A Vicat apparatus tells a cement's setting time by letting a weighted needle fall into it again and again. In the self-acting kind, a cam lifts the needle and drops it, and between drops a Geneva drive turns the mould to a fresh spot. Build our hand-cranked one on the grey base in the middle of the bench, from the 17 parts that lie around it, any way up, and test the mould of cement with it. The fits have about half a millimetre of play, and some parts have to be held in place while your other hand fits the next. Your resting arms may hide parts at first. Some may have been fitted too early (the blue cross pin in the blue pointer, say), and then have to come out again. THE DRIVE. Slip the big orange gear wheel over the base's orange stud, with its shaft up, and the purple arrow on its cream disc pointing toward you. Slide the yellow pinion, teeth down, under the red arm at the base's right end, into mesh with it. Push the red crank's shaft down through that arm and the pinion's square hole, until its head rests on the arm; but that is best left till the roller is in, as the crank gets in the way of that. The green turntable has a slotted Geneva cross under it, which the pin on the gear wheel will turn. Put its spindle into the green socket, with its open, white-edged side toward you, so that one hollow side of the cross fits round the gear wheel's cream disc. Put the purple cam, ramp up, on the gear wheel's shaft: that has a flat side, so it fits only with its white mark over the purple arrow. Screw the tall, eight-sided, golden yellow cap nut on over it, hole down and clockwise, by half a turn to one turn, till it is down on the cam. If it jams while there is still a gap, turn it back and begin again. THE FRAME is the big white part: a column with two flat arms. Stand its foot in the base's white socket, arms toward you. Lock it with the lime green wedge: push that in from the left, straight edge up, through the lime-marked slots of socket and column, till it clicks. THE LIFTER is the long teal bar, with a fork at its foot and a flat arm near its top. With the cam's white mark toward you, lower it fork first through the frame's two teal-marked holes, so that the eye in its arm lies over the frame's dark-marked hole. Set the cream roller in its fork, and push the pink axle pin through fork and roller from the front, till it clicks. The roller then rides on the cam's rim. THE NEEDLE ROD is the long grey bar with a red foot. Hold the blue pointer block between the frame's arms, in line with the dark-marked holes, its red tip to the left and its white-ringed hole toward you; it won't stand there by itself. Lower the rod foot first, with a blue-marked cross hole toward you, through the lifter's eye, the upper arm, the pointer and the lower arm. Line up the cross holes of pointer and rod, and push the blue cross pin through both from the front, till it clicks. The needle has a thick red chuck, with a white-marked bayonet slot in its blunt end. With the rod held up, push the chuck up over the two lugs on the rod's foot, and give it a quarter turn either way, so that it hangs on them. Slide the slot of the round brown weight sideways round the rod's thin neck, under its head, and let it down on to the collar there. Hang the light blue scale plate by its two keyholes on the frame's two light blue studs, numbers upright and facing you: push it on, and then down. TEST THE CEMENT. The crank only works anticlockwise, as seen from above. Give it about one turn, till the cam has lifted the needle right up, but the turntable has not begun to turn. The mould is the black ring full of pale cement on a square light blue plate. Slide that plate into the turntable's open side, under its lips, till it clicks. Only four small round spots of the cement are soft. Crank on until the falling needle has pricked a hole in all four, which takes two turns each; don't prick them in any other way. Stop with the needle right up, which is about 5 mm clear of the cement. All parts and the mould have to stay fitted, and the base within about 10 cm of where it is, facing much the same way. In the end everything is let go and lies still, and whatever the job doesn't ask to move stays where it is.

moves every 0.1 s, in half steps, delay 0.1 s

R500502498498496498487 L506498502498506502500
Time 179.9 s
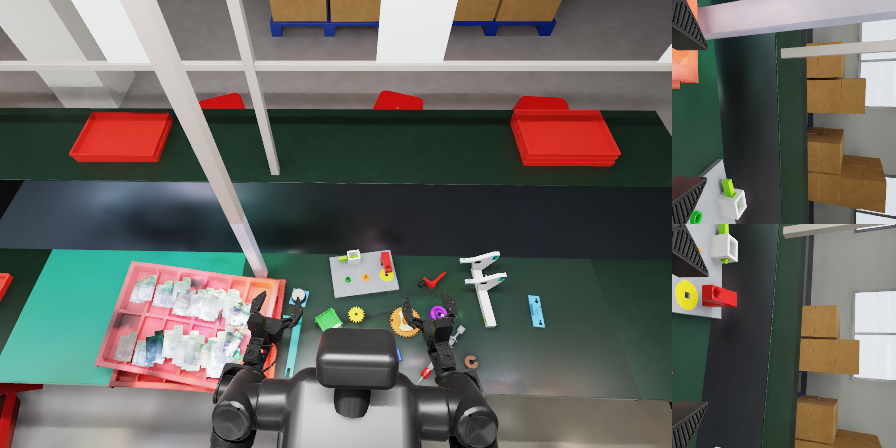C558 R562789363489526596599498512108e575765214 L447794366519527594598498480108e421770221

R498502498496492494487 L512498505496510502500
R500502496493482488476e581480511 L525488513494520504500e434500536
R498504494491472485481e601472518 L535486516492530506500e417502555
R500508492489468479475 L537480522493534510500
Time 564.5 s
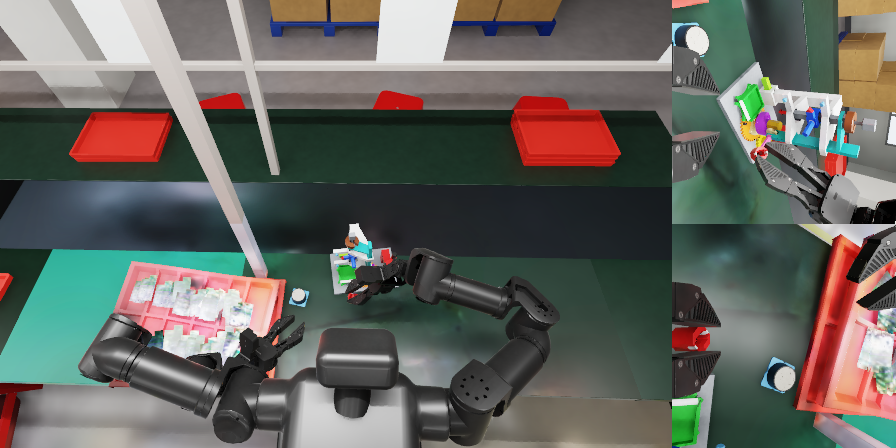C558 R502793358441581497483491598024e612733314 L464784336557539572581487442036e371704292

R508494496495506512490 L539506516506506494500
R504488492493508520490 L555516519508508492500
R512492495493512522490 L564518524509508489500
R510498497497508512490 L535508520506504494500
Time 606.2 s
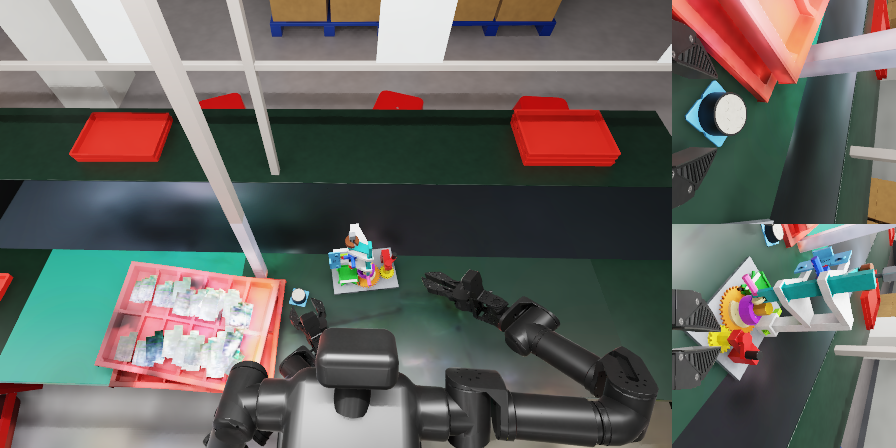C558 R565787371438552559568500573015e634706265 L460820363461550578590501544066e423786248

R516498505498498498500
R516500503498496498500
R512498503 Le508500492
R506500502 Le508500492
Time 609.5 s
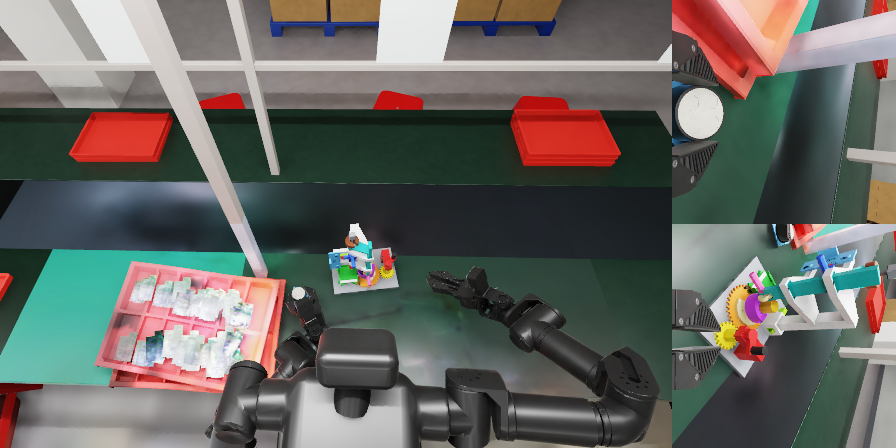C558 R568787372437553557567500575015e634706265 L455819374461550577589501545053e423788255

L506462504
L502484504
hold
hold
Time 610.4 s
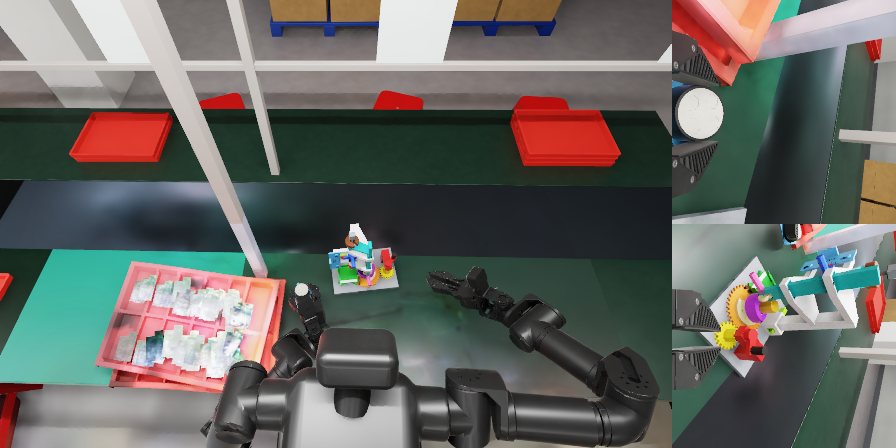C558 R568787372437553557567500575015e634706265 L460813375470550581594500535053e419786257

L540492494500536500490
L542492496500538500490
L540492496500536502490e456480507
L536490496500536502490e459480510
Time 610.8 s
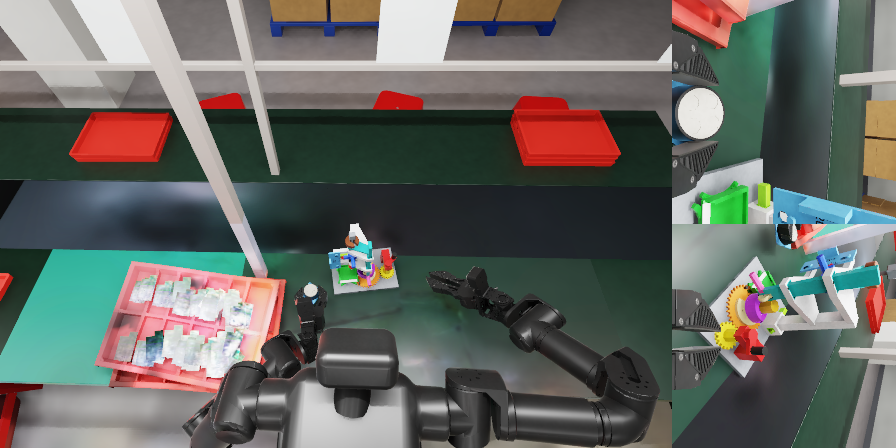C558 R568787372437553557567500575015e634706265 L469812374493550586600500508053e408782258

L536492496500536500490
L536492498500534502490
L538492498500536502490
L540490500500536500490
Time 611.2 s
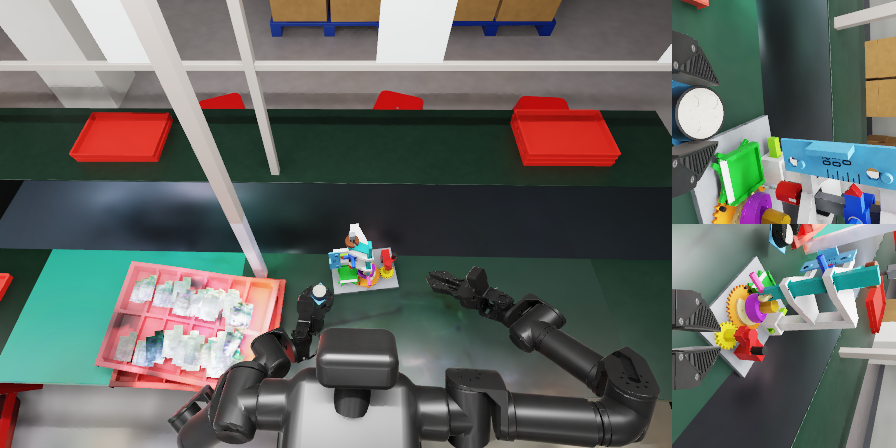C558 R568787372437553557567500575015e634706265 L476811373512551585599501485053e400778261

L540494502502536500490
L544496503502536500490
L544504501500534502490
L552510505500536502490
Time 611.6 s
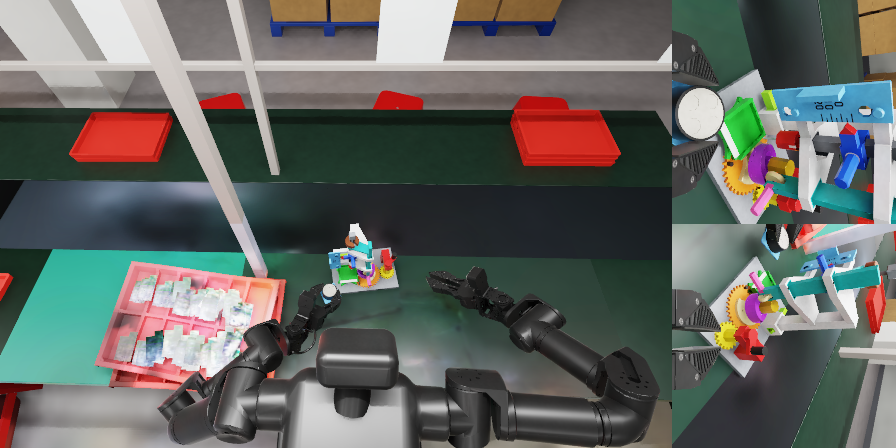C558 R568787372437553557567500575015e634706265 L487809372538550578590500456053e393773269

L553516507500534502490
L533512508500520502490
L526514506500512500490
L528516504500512498490
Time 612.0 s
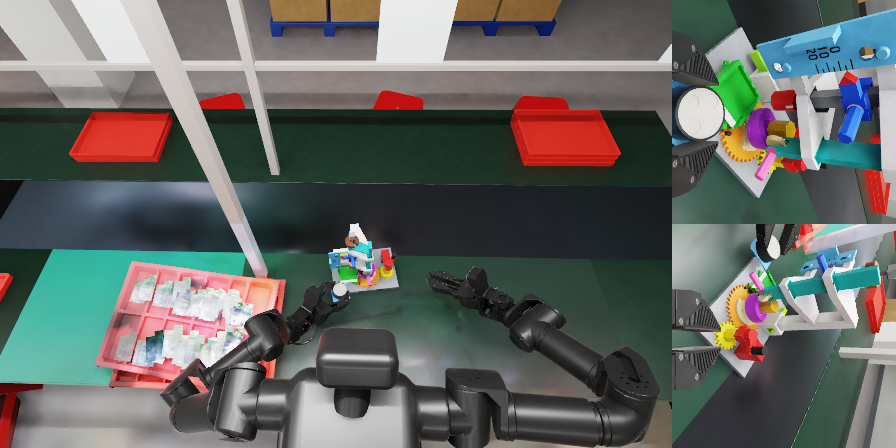C558 R568787372437553557567500575015e634706265 L496811374552550569579501439053e393773276

L526516504500512500490
L520510507502510500490
L518508503500508500490
L516510501
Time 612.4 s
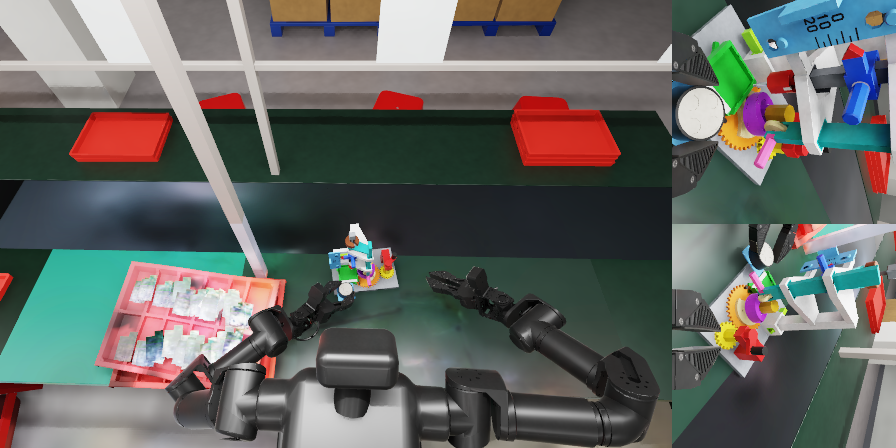C558 R568787372437553557567500575015e634706265 L500814375557550565574501433053e395774280

L514508503500506500490
L514510501500508500490
L512508503
L512504501500504500490
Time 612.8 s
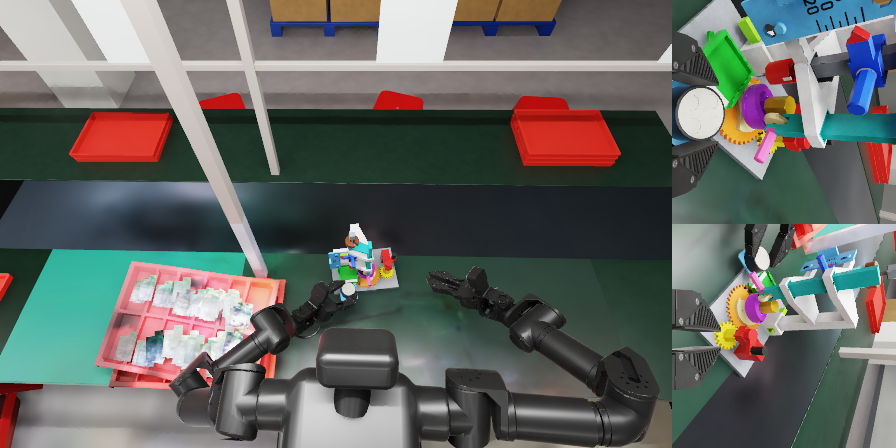C558 R568787372437553557567500575015e634706265 L503815375560550563572501431053e397775282

L506502500
hold
L500504498
L500504498
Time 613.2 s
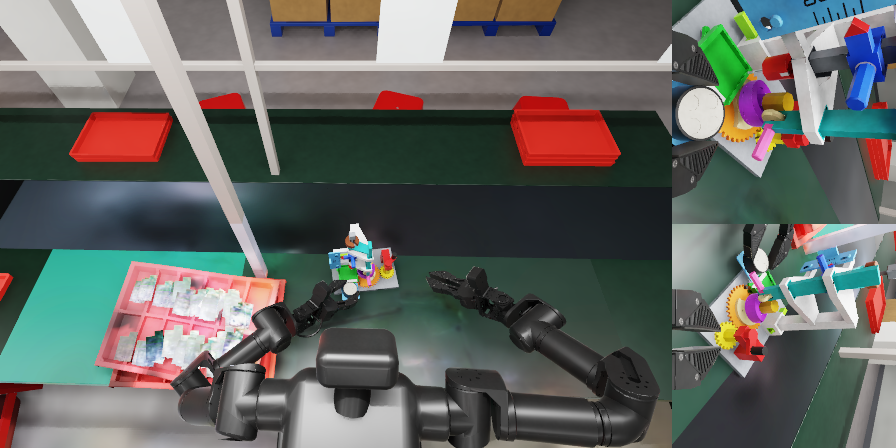C558 R568787372437553557567500575015e634706265 L504815376561550562571501430053e397775283

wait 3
L500500502
L498500504
L499500510
L497498516
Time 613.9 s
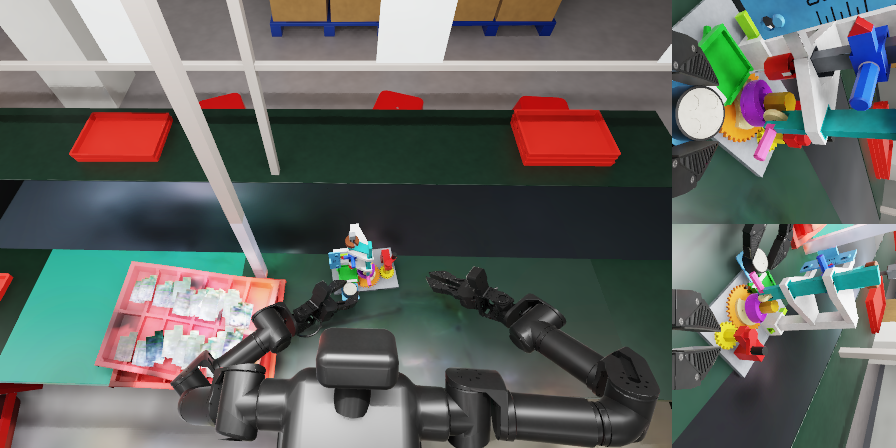C558 R568787372437553557567500575015e634706265 L504816376561550562571501429053e397775283

L499498518
L499498518
L499498514
L497498514
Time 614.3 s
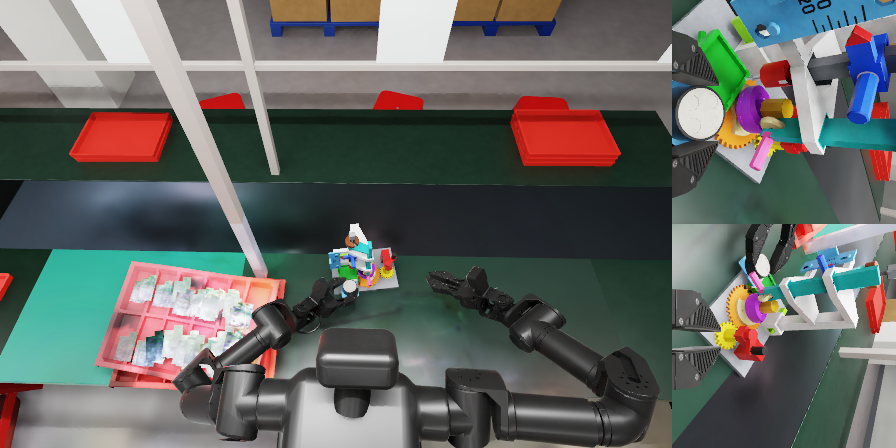C558 R568787372437553557567500575015e634706265 L504816379561550562571501429053e398775284

L497498514
L497498514
L498498508
L500498504
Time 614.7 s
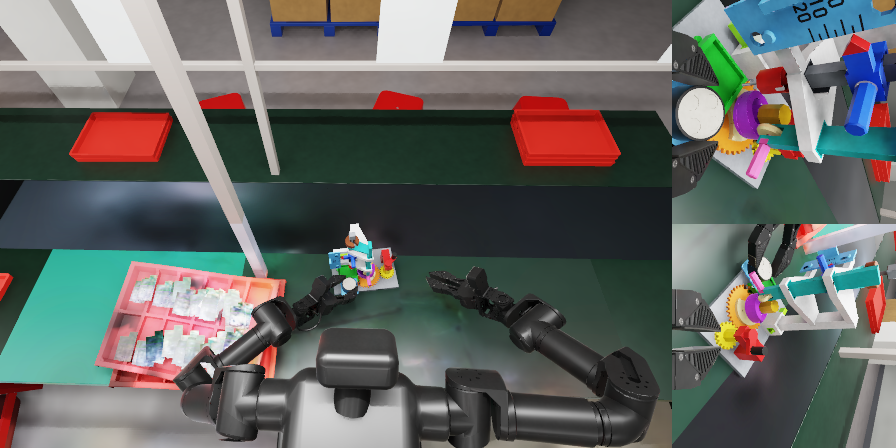C558 R568787372437553557567500575015e634706265 L504816381561550562571501429053e398775285

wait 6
L499500510
L497500520
L498500526
L498500526
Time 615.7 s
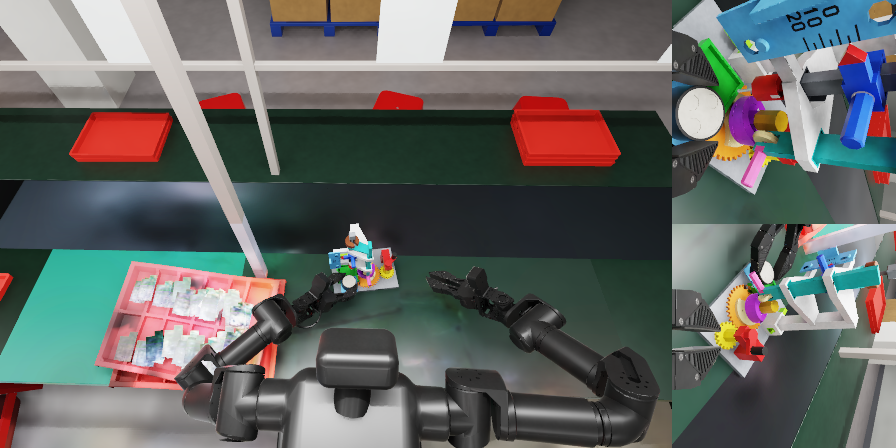C558 R568787372437553557567500575015e634706265 L503816384561550562571501429053e400776287

L498500526
L498500526
L497500516
L497500514
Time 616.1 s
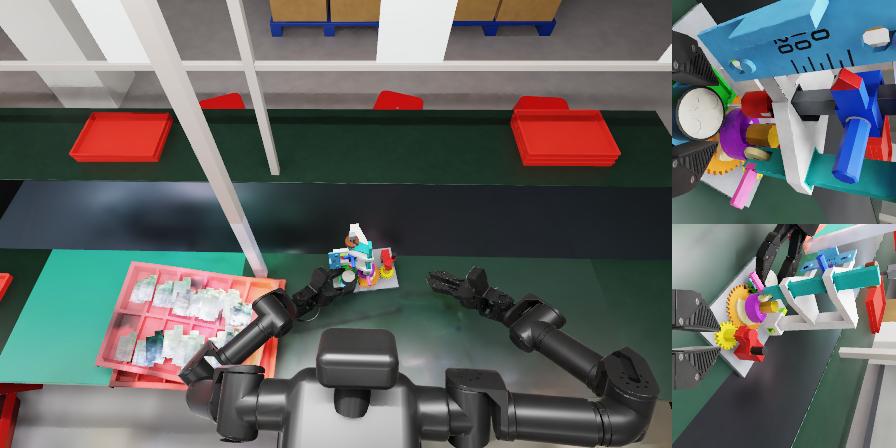C558 R568787372437553557567500575015e634706265 L503816389561550562571501429053e401776290

L497500516
L497500518
L497500516
L497500514
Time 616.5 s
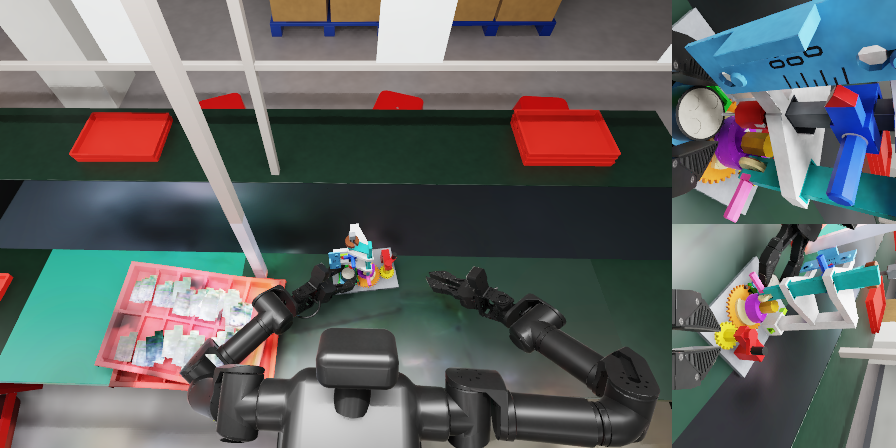C558 R568787372437553557567500575015e634706265 L503816391561550562571501429053e402776291

L499500514
L499500512
L498500506
hold
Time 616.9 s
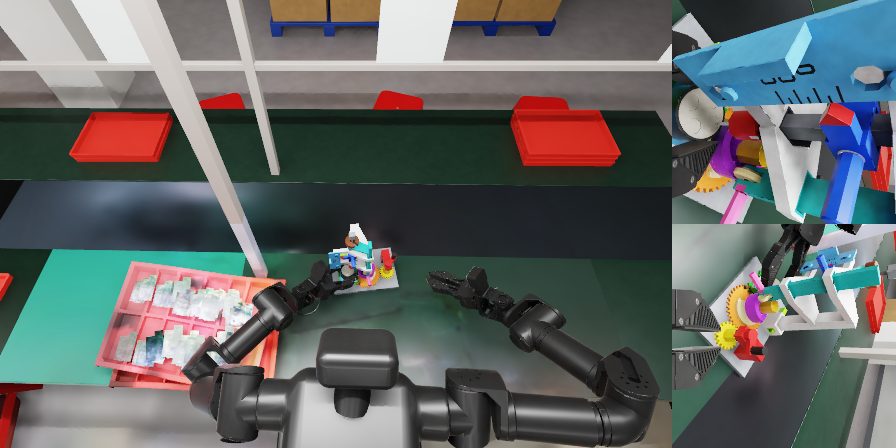C558 R568787372437553557567500575015e634706265 L502816394561550562571501429053e403776293

hold
hold
L500500502500500500514
L500500502500500500510
L500500500500500500508
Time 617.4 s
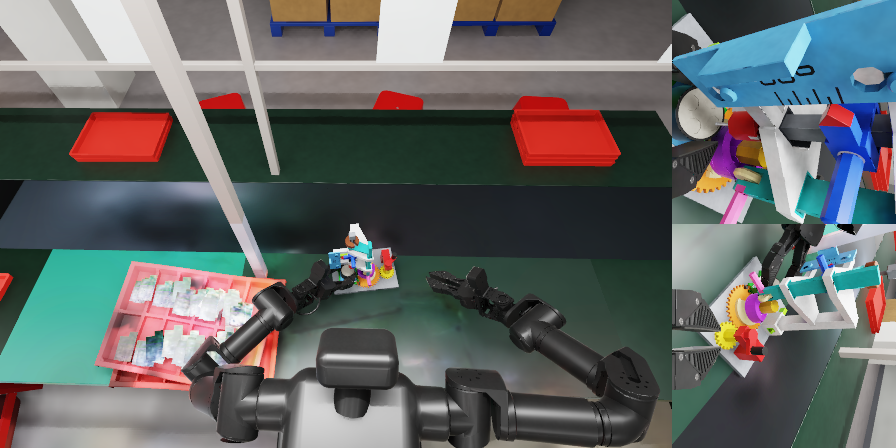C558 R568787372437553557567500575015e634706265 L502816394561550562571501429057e403776293

hold
hold
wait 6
R494500506498496498500 L494496494
R491502513496494494500 L487490489
